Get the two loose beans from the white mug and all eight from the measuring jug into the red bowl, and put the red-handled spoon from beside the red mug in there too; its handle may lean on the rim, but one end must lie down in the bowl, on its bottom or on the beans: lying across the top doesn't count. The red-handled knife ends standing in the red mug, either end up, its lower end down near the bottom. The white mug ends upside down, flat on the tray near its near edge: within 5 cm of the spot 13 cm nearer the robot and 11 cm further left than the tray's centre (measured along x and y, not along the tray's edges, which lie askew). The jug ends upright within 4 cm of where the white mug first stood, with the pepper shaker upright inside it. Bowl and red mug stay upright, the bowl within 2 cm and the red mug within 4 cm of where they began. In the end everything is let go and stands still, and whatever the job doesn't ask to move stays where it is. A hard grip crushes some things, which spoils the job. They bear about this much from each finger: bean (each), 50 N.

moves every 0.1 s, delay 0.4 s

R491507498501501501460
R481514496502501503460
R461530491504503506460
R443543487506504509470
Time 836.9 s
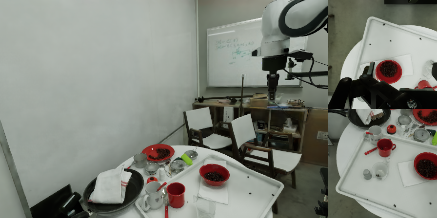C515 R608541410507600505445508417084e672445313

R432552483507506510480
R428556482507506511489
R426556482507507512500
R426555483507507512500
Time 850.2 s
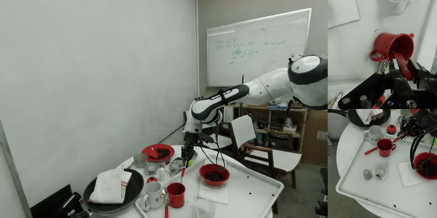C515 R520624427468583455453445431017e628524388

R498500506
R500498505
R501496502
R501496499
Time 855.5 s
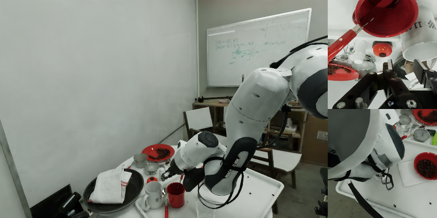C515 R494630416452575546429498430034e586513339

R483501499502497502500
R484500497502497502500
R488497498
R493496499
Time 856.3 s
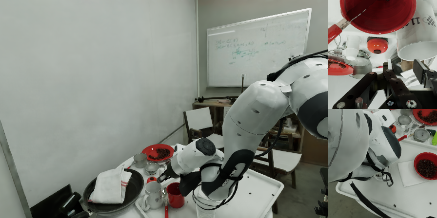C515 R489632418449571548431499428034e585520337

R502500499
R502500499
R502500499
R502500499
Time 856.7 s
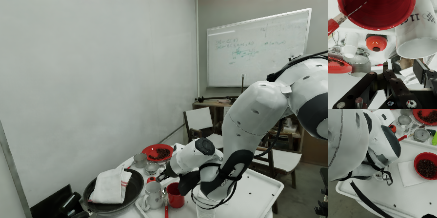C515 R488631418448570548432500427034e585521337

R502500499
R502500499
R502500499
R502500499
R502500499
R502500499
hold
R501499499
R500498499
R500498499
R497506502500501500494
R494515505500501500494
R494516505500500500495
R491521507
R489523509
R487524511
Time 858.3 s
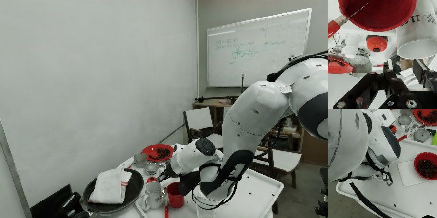C515 R489631418448571548431500427031e585521337

R487522512
R487520511
R488518510
R488517509
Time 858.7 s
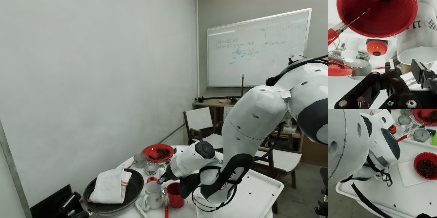C515 R489635418449571548431500427028e585524337

R488517508
R488517508
R489516507
R491513507
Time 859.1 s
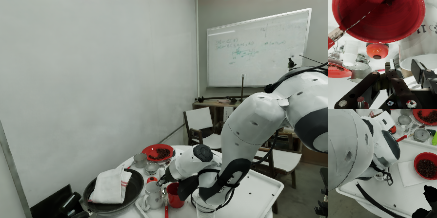C515 R488638420449571549432501427028e585528339

R492511506
R493509505
R493508505
R494508505
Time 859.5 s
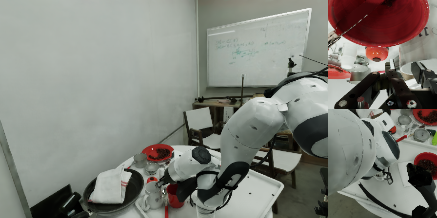C515 R486641420449571549432501427028e585532340

R493505504
R491501502
R492498500
R493497499
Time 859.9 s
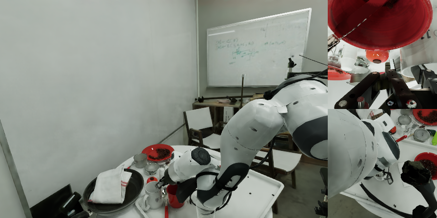C515 R486643421449571549431501427028e586533341

R495496498
R497496499
R500498499
hold
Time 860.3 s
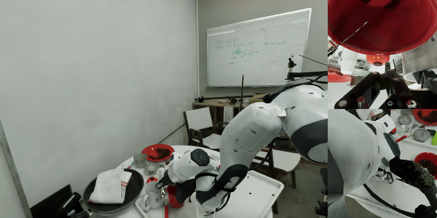C515 R485644422449571548431500427028e587536342

hold
hold
hold
hold
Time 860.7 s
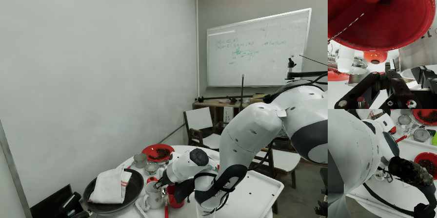C515 R484644422448570548431500427028e587536342

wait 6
R500498499
R500498499
R500498499500500499472
R500498499500500499472
R500498499500500499475
R500499500500500499485
R500500500500500500492
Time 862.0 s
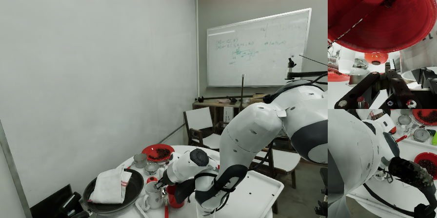C515 R484644422448571548431500427027e587536342

R500500500500500500492
R500500500500500500492
hold
hold
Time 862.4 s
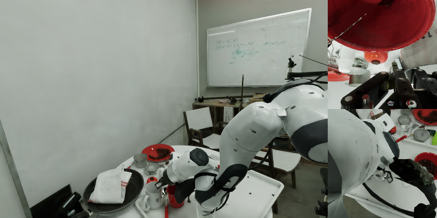C515 R484644422448571548432500427009e587536342

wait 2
R500492498
R499485495
R499468494
R498452495
R499438494499506500492
R502432491498510499492
R506435481497521495492
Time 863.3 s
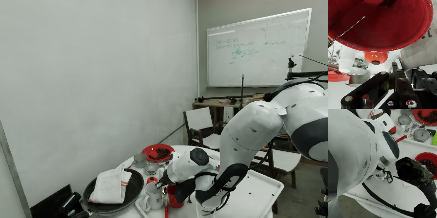C515 R485643421449571548432500427009e586533341

R510439471496531493492
R511443462495538492492
R510445456495541493492
R511448459494542494492
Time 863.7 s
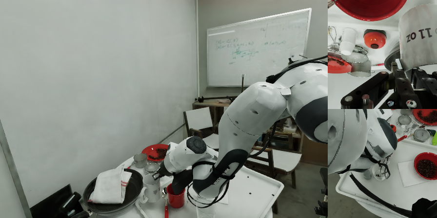C515 R484628420452572550428501430009e585521336

R512451466494542495492
R514456478494541496492
R514461487493541496492
R519468496491540497492
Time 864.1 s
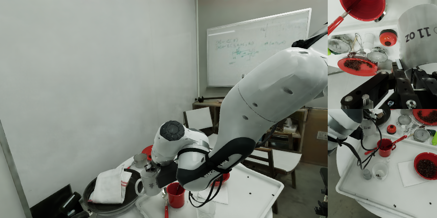C515 R487612408482578560408509461009e583508317

R522474502490540498492
R528482511488539499492
R534488517487539500492
R542495526486538502492
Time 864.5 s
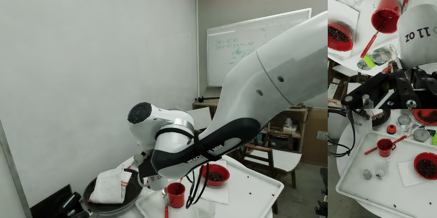C515 R497599399516582555401516504008e585503310

R548501530485538503492
R552505534484537504492
R554506535484536505492
R552506534483536507492
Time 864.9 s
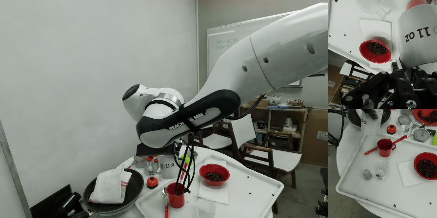C515 R512592403540585535413523543008e585503320

R551507533483537509492
R543510531483538511492
R537512529484539512492
R525516526485539513492
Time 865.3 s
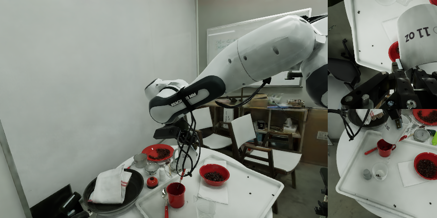C515 R534593416549587506436531570008e588503335

R515518524485539514492
R501522521487539516492
R492525521488539517492
R481531520490539517492
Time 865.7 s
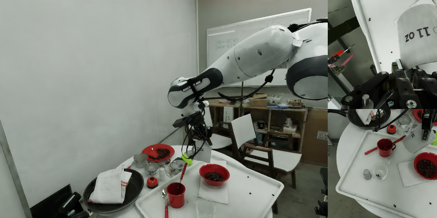C515 R554597427539588474466540585008e594502351

R474535519491539518492
R466540518493539519492
R463542516494539520492
R462540515494539519492
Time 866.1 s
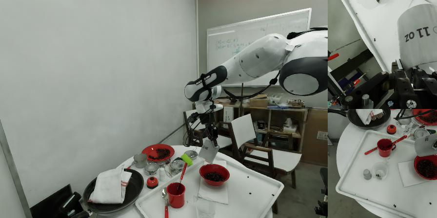C515 R561603433512587452496549587008e603504365

R463537515495538518492
R469527515496531515492
R475519514497525513492
R481508513499516509492
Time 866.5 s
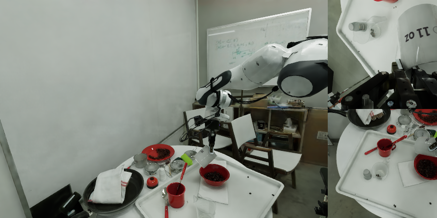C515 R556615437478582447520557579008e608507372

R485501513500511507492
R487497513501507505492
R487496513501506505492
R488496513502505504492
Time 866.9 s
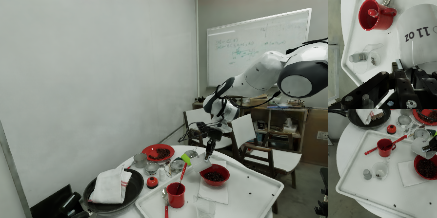C515 R550625438455575452534564569008e609509374

R488496513502505504492
R491496511501504504492
R494496508500503503492
R496497506
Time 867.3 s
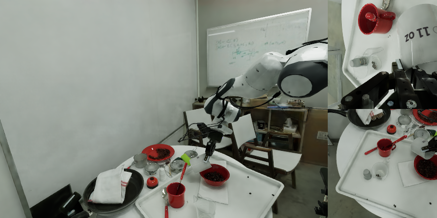C515 R549626438452574453535565567008e610509374

R498499504
R498500501
R499501500
R499502499
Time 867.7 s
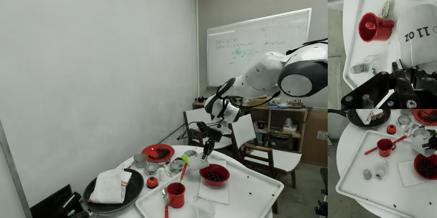C515 R547625440448573456536566566008e610509374

R500502499
R501503499
R501503499
R501503499
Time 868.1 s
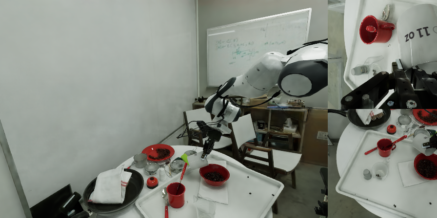C515 R546624441446572456536566566008e611509375

R501503499
R501503499
R501502500
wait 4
R503503500501499505492
R506506499502499511492
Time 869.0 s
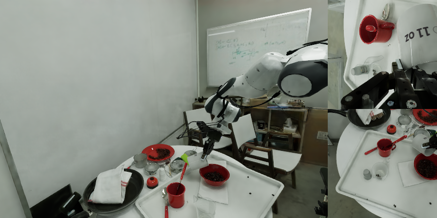C515 R546625441447572456536566566008e611510375

R510510499503499521492
R515512498504500529492
R519511498503501532492
R519506497503501532492
R516500496503500531492
R512496495503500530492
R508494494503500527492
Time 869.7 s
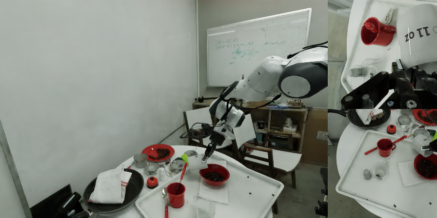C515 R548629441436564458524569569008e614512378

R506494494503500524492
R505494495503500522492
R504494496503500522492
R504494497503500522492
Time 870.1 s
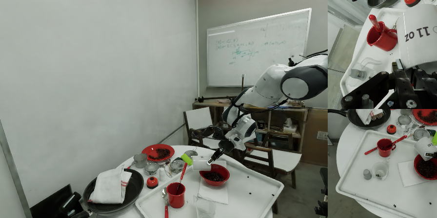C515 R554632441420545460505571570008e622517385

R505494498503500522492
R506495499502500522492
R506495500502500522492
R506496500502500521492
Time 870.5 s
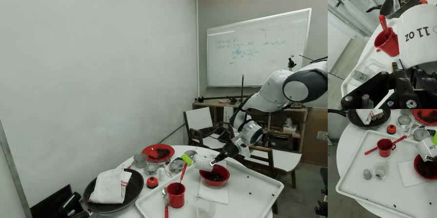C515 R556632440413530461491569572008e628522388

R505496500503500520492
R502496500502500516492
R500495500502500511492
R498494500501500508492
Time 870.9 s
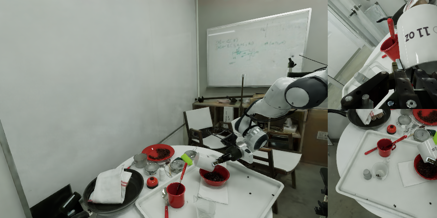C515 R559632439409515461480565573008e634529391

R497492500501500506492
R496491500501500505492
R497492499500500505492
R499495499500500504492
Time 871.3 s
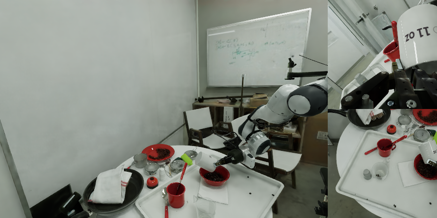C515 R561633439408506462473561574008e638535391

R501498499500500503492
hold
hold
hold
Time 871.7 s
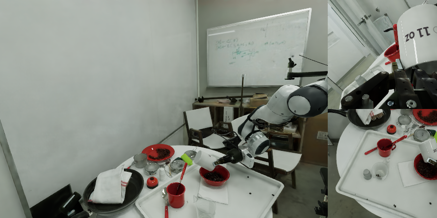C515 R559631440408504461471560575008e638536391

hold
hold
hold
hold
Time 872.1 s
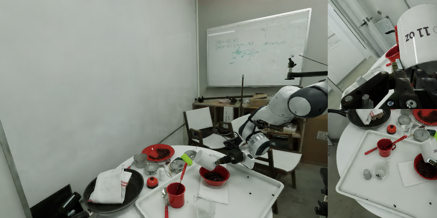C515 R560631439408502461470559575008e639537392

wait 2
R509498491501497496492
R519496484502493493492
R541493467504486487492
R560488452507480482492
R573485442508477479492
R578481437509476478492
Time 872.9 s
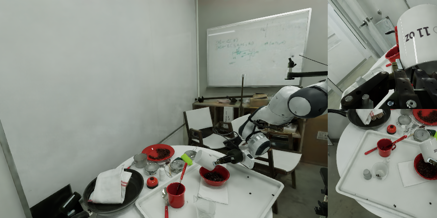C515 R560631439408502461469559575008e639536392

R578486433509476477492
R577492431509475477492
R562507439509475477492
R547520449510475477492
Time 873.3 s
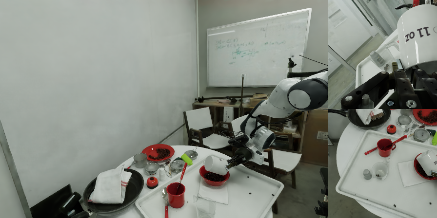C515 R576632429418518445464559572008e637527392

R529528463511479481492
R519531473511481484492
R515527482510486490492
R516523489509490494492
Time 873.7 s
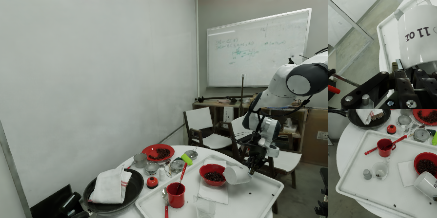C515 R596633413441538429460563567008e631513388

R518521494509493497492
R519520496509495499492
R518518497509497501492
R514516497508498502492
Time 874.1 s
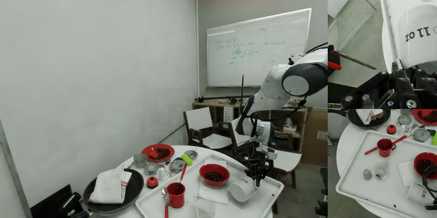C515 R598643406459551425457562566008e623512384

R510510497506499502492
R506504497505500501492
R506502498504500500492
R506502498503500499492
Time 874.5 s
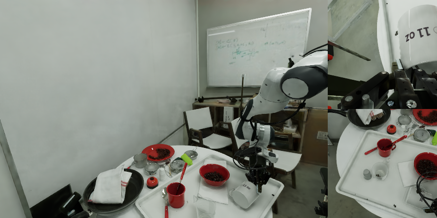C515 R601649405462557427455557568008e621514383

R506502498503501499492
R506502498503501499492
R505501498503501499492
R505501499
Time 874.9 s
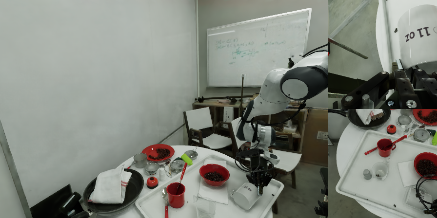C515 R602651405462558428453555569008e621514383

R505501499
R504501499
R503501500
R502501500
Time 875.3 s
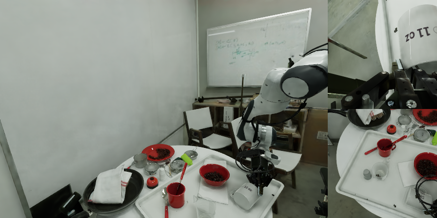C515 R602651404461559429453553570008e621513383

hold
hold
hold
hold
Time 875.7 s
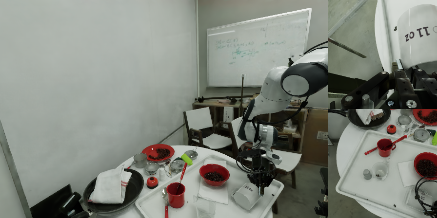C515 R603651404461560430454553571008e621512383

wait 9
R501501500500499499522
R501501500500499499522
R501501500499499500521
R497499500499501501512
R496498502
R496497502
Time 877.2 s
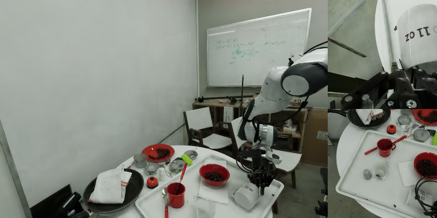C515 R603651404462560430453553571014e621512383

R496497502
R496497502
R497497501
R497497500
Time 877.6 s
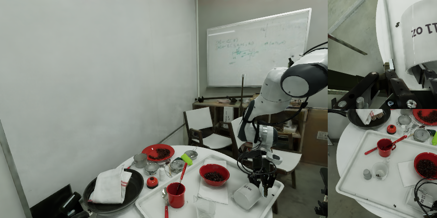C515 R604652404463561430453553570030e621513383

R498498500
R498498501
R506495509
R514492516
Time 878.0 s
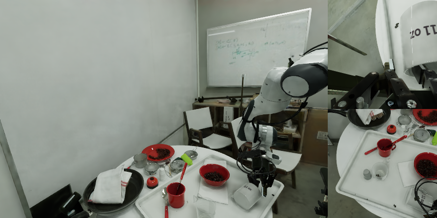C515 R603652404463560429453553570030e621513383

R523483526
R530475531
R523463524501497500500
R513452514502495499500
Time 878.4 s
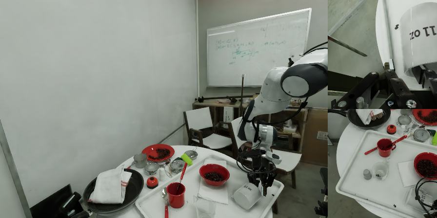C515 R604651405462560430453553571030e621513383

R481455498508488500500
R454460485514481500500
R433471472519475500500
R422481463524470500500
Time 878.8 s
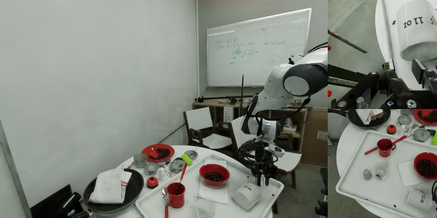C515 R611644413460560431454553572030e625511385

R420486460526469500500
R423486462526469501500
R428484467525471502500
R431481472524472503500
